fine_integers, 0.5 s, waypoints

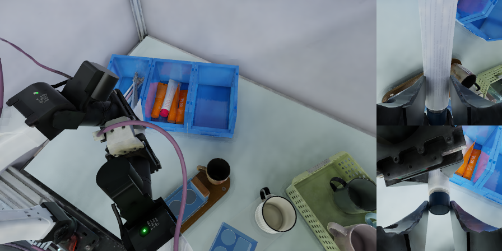R 273 193 232, 68 65 -35, 72 -67 16, 26. L 311 235 214, 50 -4 -87, 75 -48 45, 27. Camera 149 -28 770, 38 24 -89, 52 -86 -2
27262,19258,23243,-20890,-10510,-15507,2624,31139,23525,21409,23957,14070,6143,2704

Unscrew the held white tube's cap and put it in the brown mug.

25873,17552,23544,-18030,-19954,-18142,0,31003,23370,21365,23988,14019,6001,0
